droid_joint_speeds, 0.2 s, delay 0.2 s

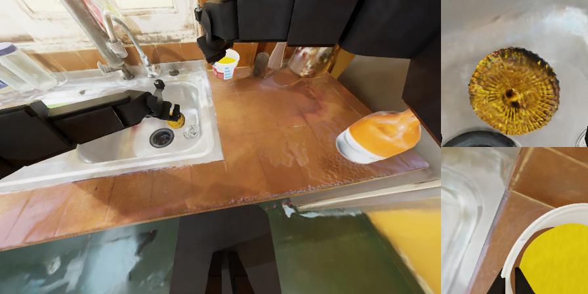R joints -94 3 104 -64 -95 -29 52, 739 53 84, 51 15 -85, 51 -84 16, 6. L joints 58 -50 -79 100 76 39 -46, 617 256 -74, 50 -9 -86, -17 -99 0, 99. Torso joints 100. Base. Camera 218 25 328, 50 0 -87, 0 -100 0

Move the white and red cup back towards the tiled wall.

[0.04, 0.00, 0.01, 0.00, 0.01, 0.00, -0.04, 1.00, -0.01, 0.03, -0.01, -0.05, 0.00, -0.01, 0.00, 0.00, 0.000, 0.000, 0.000, 0.00]
